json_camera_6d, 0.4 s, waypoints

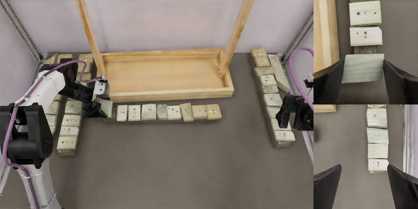R 429 34 763, 1 -33 94, 100 0 -1, 80. L -190 8 908, 79 31 53, -4 89 -46, 68. Camera 875, -1 -51 -86
{"right": {"position": [0.429, 0.034, 0.763], "rotation": [-0.001, -0.943, -0.333, 1.000, 0.002, -0.008], "gripper": 0.080}, "left": {"position": [-0.190, 0.008, 0.908], "rotation": [0.614, -0.343, -0.710, -0.038, 0.886, -0.461], "gripper": 0.068}}

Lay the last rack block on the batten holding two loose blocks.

{"right": {"position": [0.429, 0.034, 0.763], "rotation": [-0.001, -0.943, -0.332, 1.000, 0.002, -0.008], "gripper": 0.080}, "left": {"position": [-0.178, 0.024, 0.924], "rotation": [0.573, -0.399, -0.716, -0.037, 0.860, -0.508], "gripper": 0.027}}
